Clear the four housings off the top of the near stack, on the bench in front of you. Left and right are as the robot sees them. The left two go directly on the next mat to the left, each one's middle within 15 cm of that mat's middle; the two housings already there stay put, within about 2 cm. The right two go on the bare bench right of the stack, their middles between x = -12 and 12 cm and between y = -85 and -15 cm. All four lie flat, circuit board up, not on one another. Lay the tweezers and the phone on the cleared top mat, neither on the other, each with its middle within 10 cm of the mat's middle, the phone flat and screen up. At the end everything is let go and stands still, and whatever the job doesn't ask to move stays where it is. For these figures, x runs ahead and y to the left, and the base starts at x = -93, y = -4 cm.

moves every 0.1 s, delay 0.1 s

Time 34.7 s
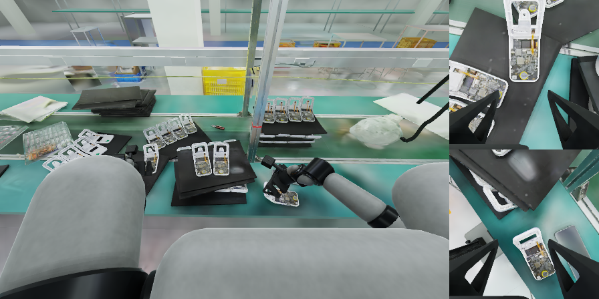C546 R546646343461588527560502580088e604583258 L403655365499586552599493514088e441592268

R472491519500515501500e466523515
R470490516501512502500
R470489516501512503500
R470490518500515502500
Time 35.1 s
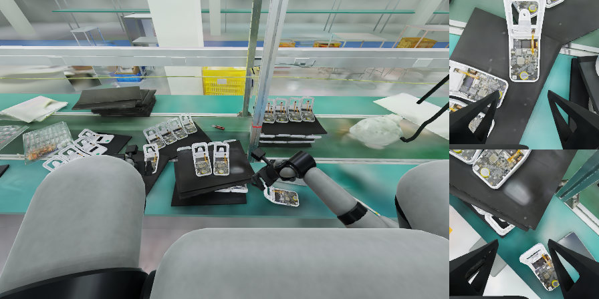C546 R537643349466588534574502568088e592592262 L403655365499586552599493514088e441592268

R471490516501511503500
R472490516501512502500
R473493517499516500500
R471492514500512503500
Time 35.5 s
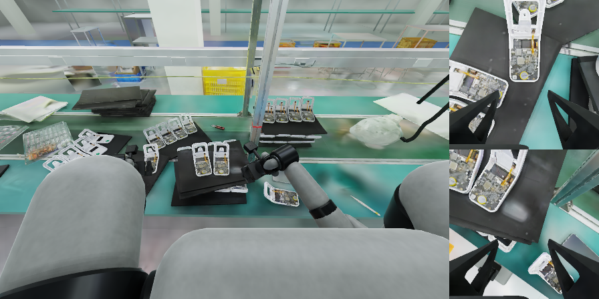C546 R528641355473587540585502552088e576599266 L403655365499586552599493514088e441592268

R471489516501512503500
R473492517500515501500
R472492513499512503500
R472489515500513502500
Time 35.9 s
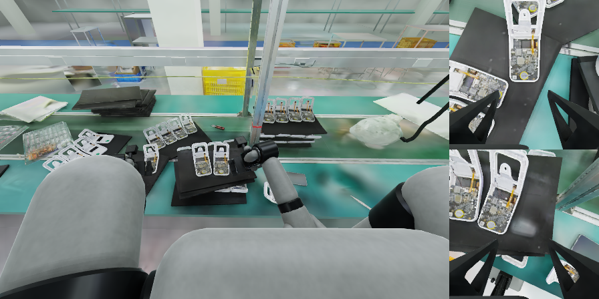C546 R515637361478587545594506535088e552601268 L403655365499586552599493514088e441592268

R473491517500516501500
R472492513500512503500
R474488516501512503500
R477490517501514501500
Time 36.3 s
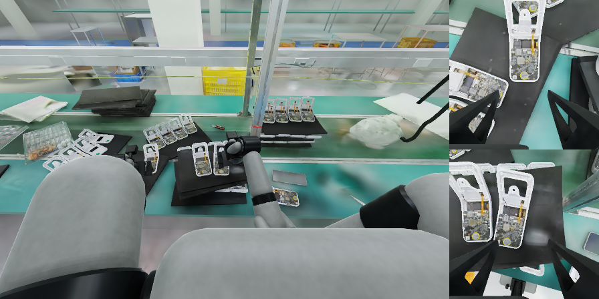C546 R508636366486587547598505519088e536599270 L403655365499586552599493514088e441592268

R474492514500513503500e451477503
R486492510501507502500e467483501
R487499507500504503500
R490506507501504501500
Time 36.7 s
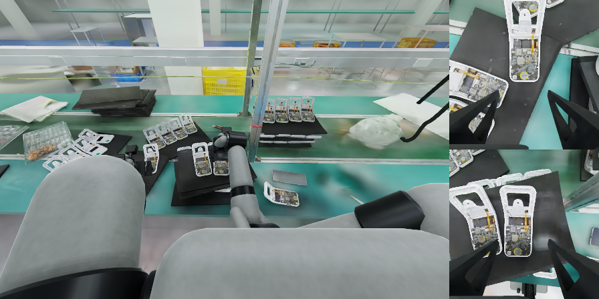C546 R501635370492587549600506505088e521592271 L403655365499586552599493514088e441592268

R490507506500504501500
R497502505500503500500
R498501504e490493499
R500503504e491494498
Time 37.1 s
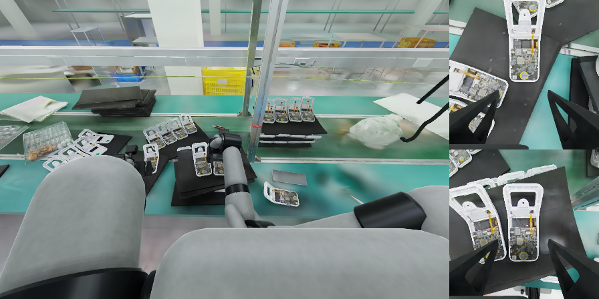C546 R499637371494587548600506501088e519591272 L403655365499586552599493514088e441592268

R495506502
R497505502
R499505503
R498503503
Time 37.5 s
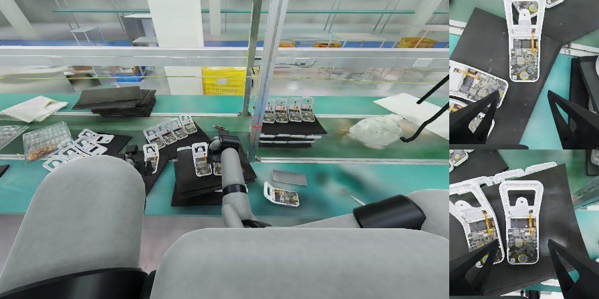C546 R498640371494587548600506501089e517590272 L403655365499586552599493514088e441592268

R498501503
R499498504
R500498503
R499497503
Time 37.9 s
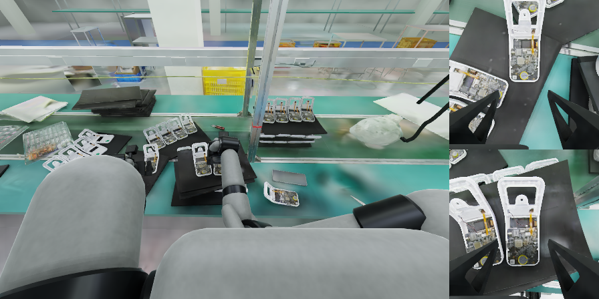C546 R498642371494588548600506501089e517590272 L403655365499586552599493514088e441592268

R499497504
R499497503
R499498501
hold
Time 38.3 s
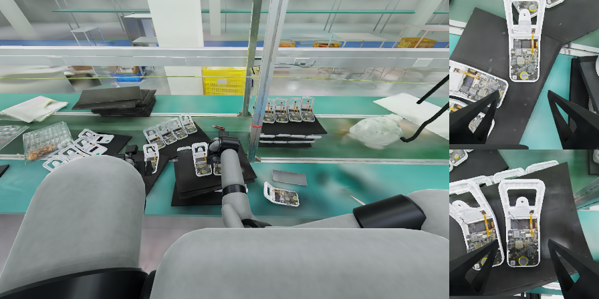C546 R498641372494587549600507501089e517590272 L403655365499586552599493514088e441592268

R500498501
R500498501
hold
R501506500499499501500
R502512500497497501500
R502515500497498500500
R500514500
R500514499
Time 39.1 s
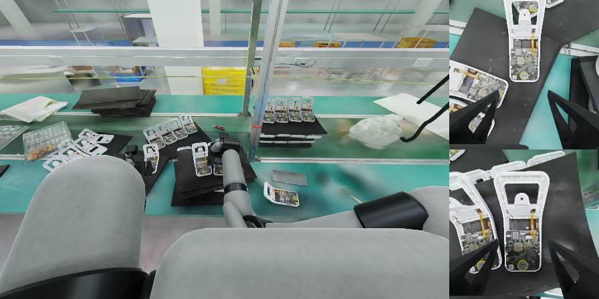C546 R498647372491588546600509502089e518589274 L403655365499586552599493514088e441592268

R500512499
R501507500
R501504500
R502501500
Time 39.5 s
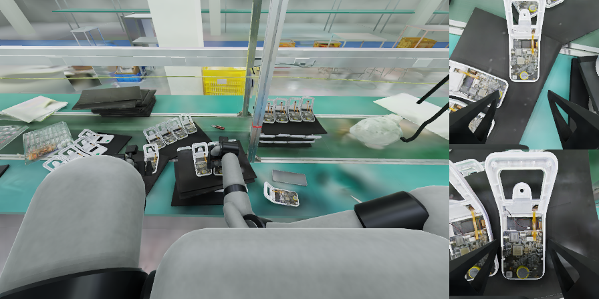C546 R497650372491588546600509502089e518589274 L403655365499586552599493514088e441592268

hold
R501500500500500499473
R501501499500500499473
R502500499500500499485
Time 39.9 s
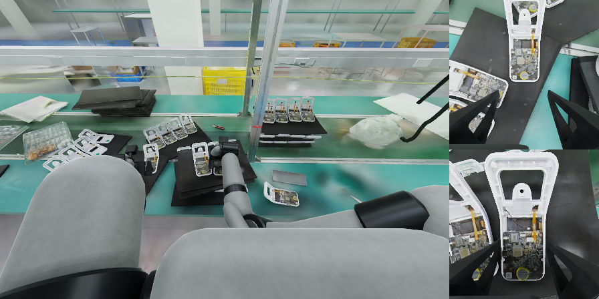C546 R497650372491588546600509503075e518589274 L403655365499586552599493514088e441592268

R502500500500500500489
R501500499500500500489
R501500499500500500489
R501495499
R501489500
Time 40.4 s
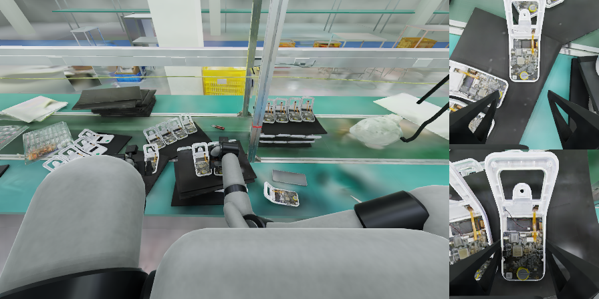C546 R498650372492588546600508502073e518590274 L403655365499586552599493514088e441592268

R501482500
R498476500
R499477499
R499480499
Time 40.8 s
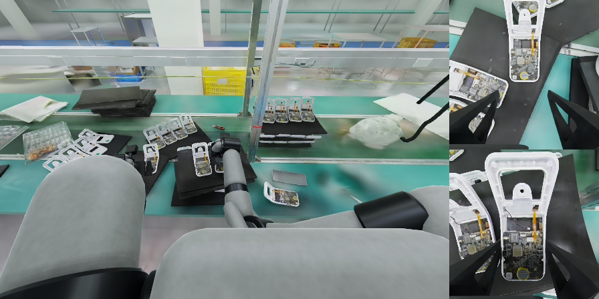C546 R499643372492588547600508503073e518590273 L403655365499586552599493514088e441592268

R500488499
R499494499
R498496499
R498496499
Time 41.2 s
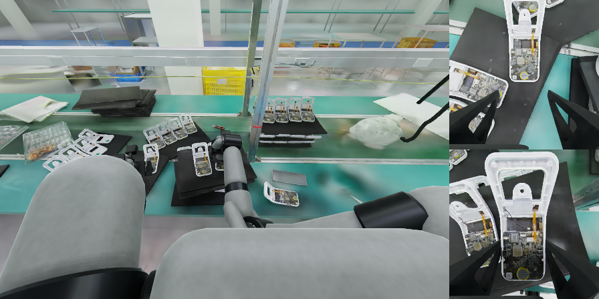C546 R500641372492588546600508502073e518590273 L403655365499586552599493514088e441592268

R498496500
R498496500
R498497500
R498497500
R499498500
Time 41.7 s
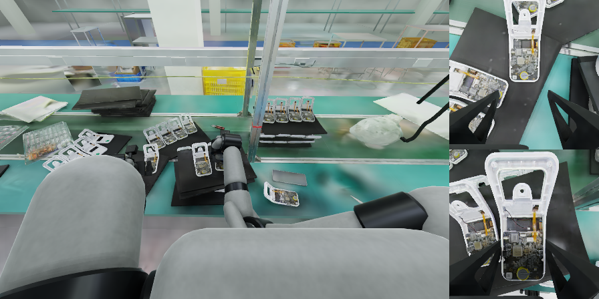C546 R499641372492588546600508503073e518590273 L403655365499586552599493514088e441592268

R499498500
R499498501
R499498501
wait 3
R500499496500496500490
R500499493500493500490
R501500489500486499490
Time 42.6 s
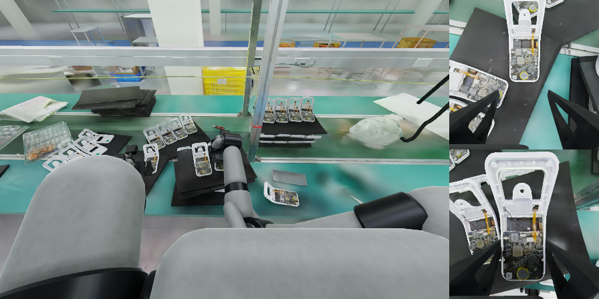C546 R499640371490588546600509505073e519590273 L403655365499586552599493514088e441592268

R503502486500482499490
R507501487501481498490
R509502487501481498490
R516503486500485498490
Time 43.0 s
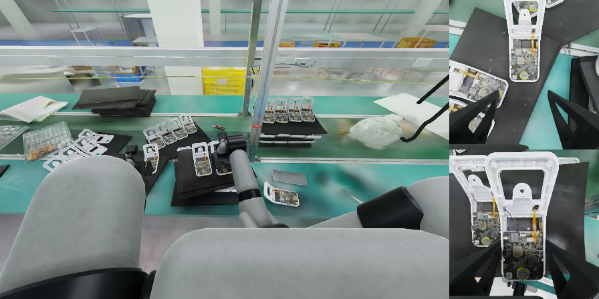C546 R499640365478588541594509532073e533597271 L403655365499586552599493514088e441592268

R524504485500489498490
R533506490501495498490
R537507494501500498490
R539507497
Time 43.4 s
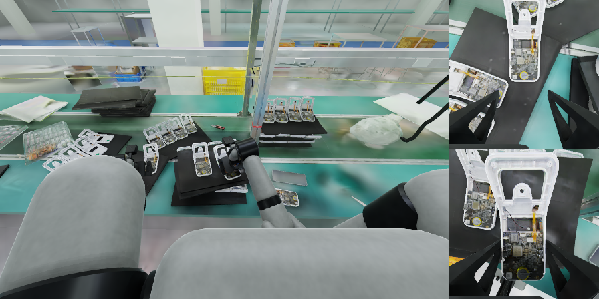C546 R509641361476588541591507540073e546601269 L403655365499586552599493514088e441592268

R526505498499502499490
R526506498
R531505500500502500490
R541506501501503499490
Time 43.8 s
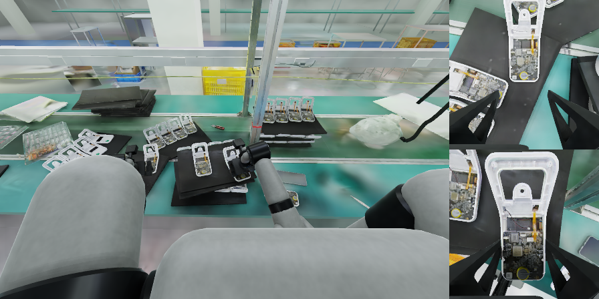C546 R518643360477589540592507538073e552602267 L403655365499586552599493514088e441592268

R527505500
R522503500501501500490
R529505500501502500490
R541506501501503499490
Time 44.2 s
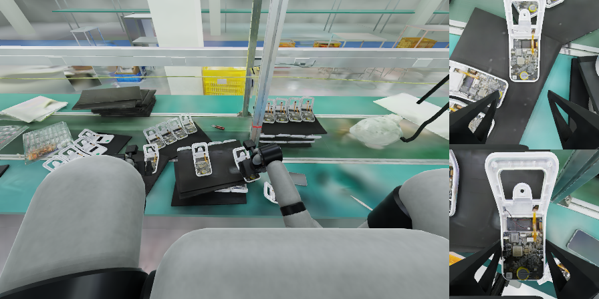C546 R532645361480588542594505534073e558603265 L402655365499586552599493514088e441592268

R527505499
R523503500501501500490
R530503501501502500490
R540505501501503499490
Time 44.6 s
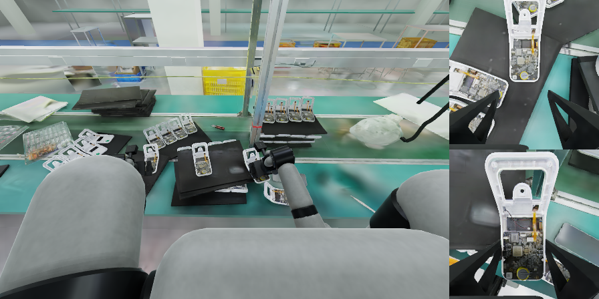C546 R543647361481588543595505531073e564604263 L403655365499586552599493514088e441592268

R527504500
R523503500501500499490e516497496
R529503501501501500490
R543505501501503498490
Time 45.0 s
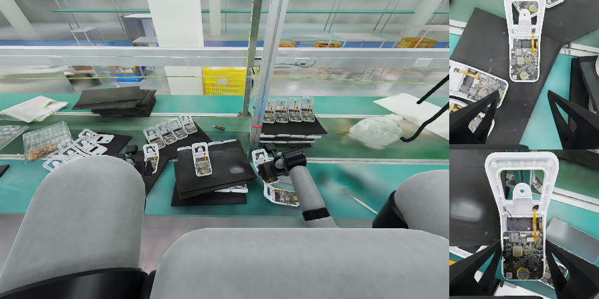C546 R554650360482588543596505528073e569603261 L403655365499586552599493514088e441592268

R528503501
R522503500500501500490
R529505500500502500490
R542506500501504498490
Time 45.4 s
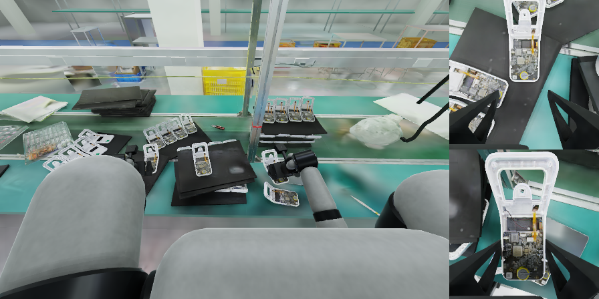C546 R566651361485588545597504524073e573603260 L403655365499586552599493514088e441592268

R527503499
R522504499500502500490
R530504500500503500490
R542505500500504499490
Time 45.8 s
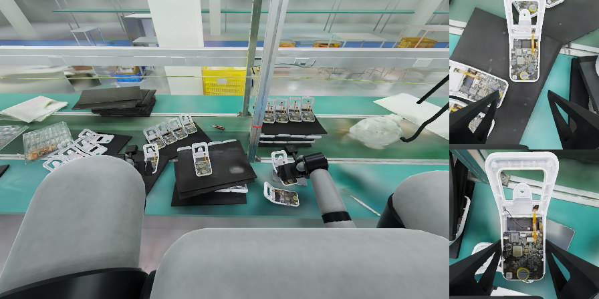C546 R577653360488589545598503519073e576602259 L403655365499586552599493514088e441592268

R527502500
R523502501501501499490
R530502503502503499490
R542504501501504499490
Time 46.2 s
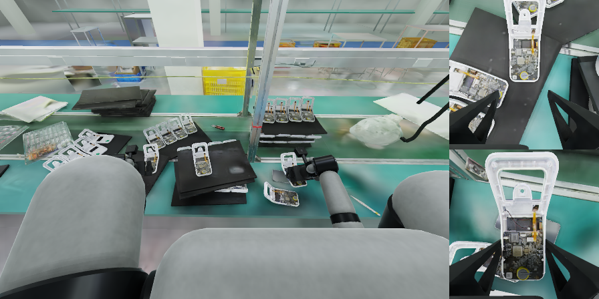C546 R588656360491589546599502515073e579601258 L403655365499586552599493514088e441592268

R528500501e512493501
R525498503501502499490
R533499504501503498490
R543501503501504497490
